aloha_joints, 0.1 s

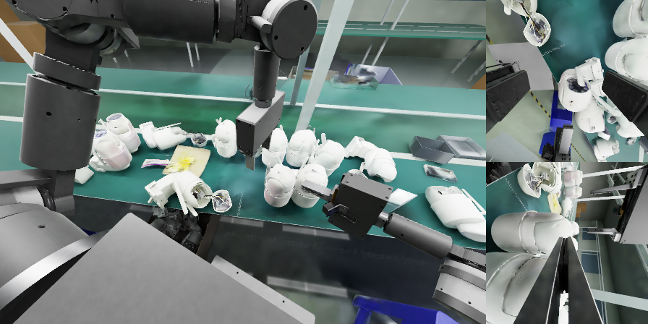R joints 158 -56 -1 111 45 -7 115, 459 -8 201, 25 95 -21, 6 20 98, 0. L joints -50 93 37 -70 -150 82 -137, 466 149 244, 1 -1 -100, 100 -7 1, 86. Torso joints 496. Base. Head 27 48. Camera 144 34 586, 60 31 -74, 46 -89 0
[-0.871, 1.632, 0.650, -1.217, -2.625, 1.424, -2.388, 1.00, 2.763, -0.983, -0.013, 1.931, 0.781, -0.123, 2.006, 0.00, 0.496, 0.000, 0.000, 0.000, 0.473, 0.836]

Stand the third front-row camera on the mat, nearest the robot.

[-0.764, 1.774, 0.587, -0.986, -2.591, 1.501, -2.343, 1.00, 2.763, -0.983, -0.013, 1.931, 0.781, -0.123, 2.006, 0.00, 0.496, 0.000, 0.000, 0.000, 0.471, 0.835]
